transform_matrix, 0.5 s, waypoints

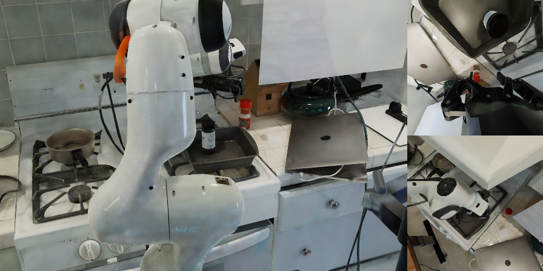R 735 -139 182, 41 -20 -89, 41 91 -2, 68. Camera -571 -57 748, 88 -1 -48, -1 -100 0
matrix: -0.816 0.411 0.406 0.735 0.358 0.912 -0.203 -0.139 -0.454 -0.020 -0.891 0.182; gripper: 0.068

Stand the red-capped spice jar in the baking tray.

matrix: -0.567 0.709 0.420 0.817 0.566 0.706 -0.426 -0.181 -0.598 -0.004 -0.801 0.164
